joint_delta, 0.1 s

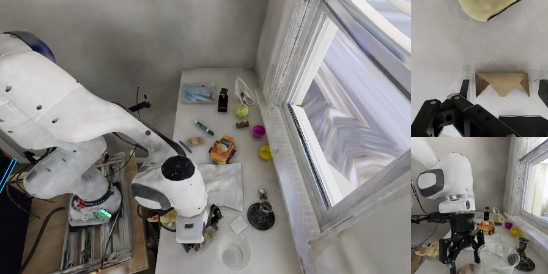R joints -48 -13 8 -150 -8 151 33, 360 -319 17, 11 -23 -97, 91 42 0, 83. Camera 311 -471 720, 19 60 -77, 95 -31 0

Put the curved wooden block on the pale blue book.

R497504503496492508510499
